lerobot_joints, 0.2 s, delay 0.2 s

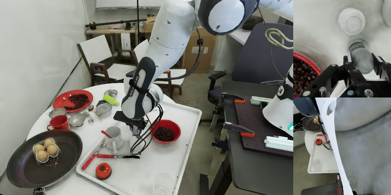R joints 13 69 -10 -97 36 164 72, 578 -14 58, 1 0 -100, 99 -13 1, 35. Camera 361 566 731, 21 -78 -59, -96 -26 0
{"j1.pos": 12.6, "j2.pos": 69.4, "j3.pos": -10.4, "j4.pos": -97.4, "j5.pos": 36.4, "j6.pos": 164.0, "j7.pos": 71.6, "grip.pos": 41}

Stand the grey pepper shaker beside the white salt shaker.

{"j1.pos": 12.7, "j2.pos": 69.7, "j3.pos": -10.4, "j4.pos": -96.8, "j5.pos": 36.7, "j6.pos": 163.4, "j7.pos": 71.8, "grip.pos": 0}
